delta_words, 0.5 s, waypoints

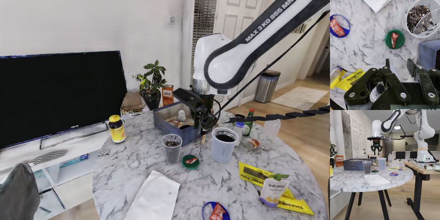R 136 330 471, -1 100 0, -40 -1 92, 42. Camera 529, -1 45 89, 100 3 0

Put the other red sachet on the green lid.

R right 5 up 4 near 5 tipright 1 close 1
